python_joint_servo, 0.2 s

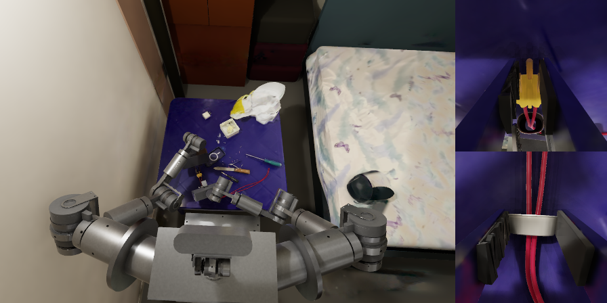R joints 129 -106 -142 -54 3 71 47, 322 126 29, 40 31 -86, 41 -90 -13, 34. L joints 45 108 -89 -46 1 109 -54, 420 165 31, -33 -12 -94, 35 -94 -1, 14. Camera -28 -27 1398, 40 1 -92, 5 -100 1
right.servo_j([2.255, -1.843, -2.485, -0.943, 0.061, 1.238, 0.820])
right.gripper.move(0.034)
left.servo_j([0.782, 1.885, -1.547, -0.808, 0.026, 1.910, -0.948])
left.gripper.move(0.014)

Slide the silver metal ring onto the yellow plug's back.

right.servo_j([2.307, -1.865, -2.465, -0.843, 0.086, 1.188, 0.794])
right.gripper.move(0.023)
left.gripper.move(0.000)
